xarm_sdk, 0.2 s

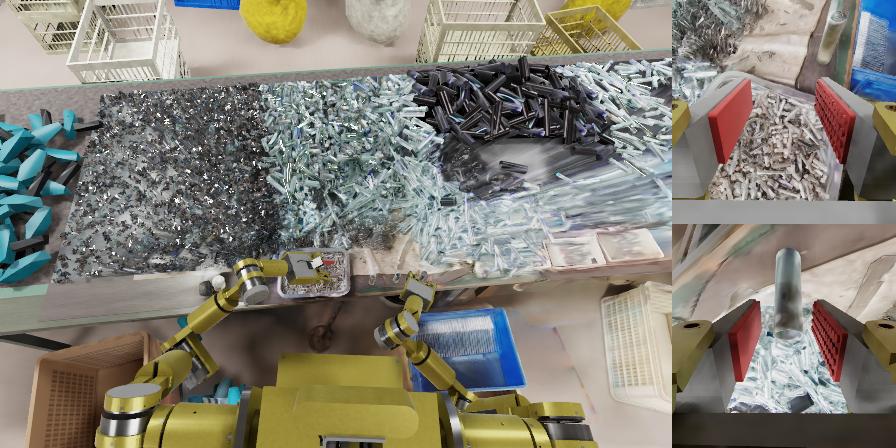R 470 -273 67, 62 -33 -71, 46 89 -1, 35. L 473 41 108, 28 -67 -69, -92 -38 0, 43. Camera 48 33 1249, 46 0 -89, 3 -100 1
right.set_servo_cartesian([470.3, -273.0, 66.5, -179.6, 44.6, 153.0])
right.set_gripper_position(357)
left.set_servo_cartesian([472.9, 40.7, 107.6, 179.9, -46.4, -67.3])
left.set_gripper_position(440)

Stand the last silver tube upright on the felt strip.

right.set_servo_cartesian([464.8, -274.8, 90.3, -180.0, 44.8, 152.8])
right.set_gripper_position(373)
left.set_servo_cartesian([473.0, 40.7, 107.5, 179.8, -46.5, -67.3])
left.set_gripper_position(448)
